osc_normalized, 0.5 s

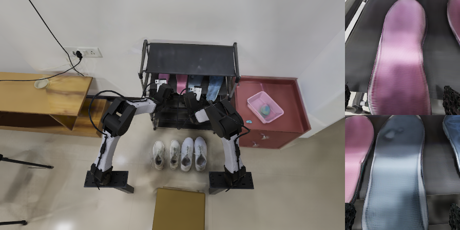R 486 -150 186, 88 -12 -45, -15 -99 -1, 90. L 521 47 190, 84 3 -55, 3 -100 -1, 90. Camera -143 -46 1118, 47 3 -88, 1 -100 -2

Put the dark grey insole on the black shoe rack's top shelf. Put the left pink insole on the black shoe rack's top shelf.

[0.002, -0.006, -0.034, -0.012, 0.004, 0.000, -0.89, 0.002, 0.012, -0.034, 0.006, 0.009, -0.001, -0.89]
